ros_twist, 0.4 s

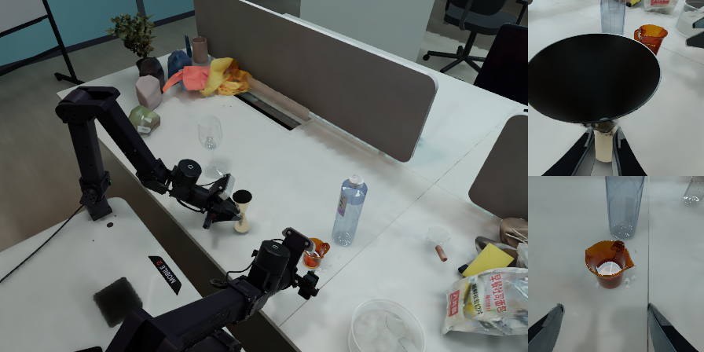R 284 -243 79, 81 18 -55, 20 -98 -2, 76. L 280 -14 60, 59 -68 -44, -75 -66 1, 18. Camera -101 -564 838, 47 55 -69, 76 -65 0

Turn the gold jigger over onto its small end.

right_twist: {linear: {x: 0.000, y: 0.000, z: 0.000}, angular: {x: 0.00, y: 0.00, z: 0.00}}
right_gripper: {position: 0.076}
left_twist: {linear: {x: -0.001, y: 0.000, z: -0.009}, angular: {x: -0.01, y: 0.00, z: 0.00}}
left_gripper: {position: 0.060}
